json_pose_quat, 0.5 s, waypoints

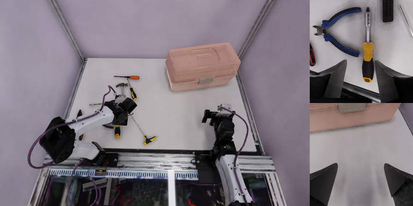R 249 -314 114, 98 -6 -18, -5 -100 3, 92. L 202 235 72, 46 32 -83, 8 -94 -32, 57. Camera -205 -8 944, 52 2 -85, 3 -100 -1
{"right": {"position": [0.249, -0.314, 0.114], "rotation": [0.028, 0.767, -0.010, 0.641], "gripper": 0.092}, "left": {"position": [0.202, 0.235, 0.072], "rotation": [0.168, -0.956, 0.002, -0.239], "gripper": 0.057}}

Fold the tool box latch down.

{"right": {"position": [0.249, -0.314, 0.115]}, "left": {"position": [0.203, 0.234, 0.074], "rotation": [0.162, -0.958, 0.000, -0.238], "gripper": 0.058}}
